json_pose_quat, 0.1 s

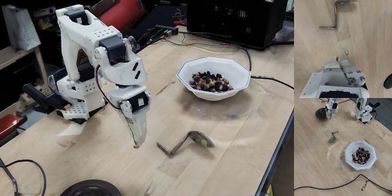R 220 -84 81, 30 -10 -95, 91 -26 32, 6. Camera 464 -387 430, -49 66 -57, 83 56 -7
{"arm": {"position": [0.220, -0.084, 0.081], "rotation": [0.133, 0.789, 0.592, 0.091], "gripper": 0.006}}

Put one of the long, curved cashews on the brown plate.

{"arm": {"position": [0.214, -0.150, 0.077], "rotation": [0.124, 0.847, 0.512, 0.066], "gripper": 0.000}}
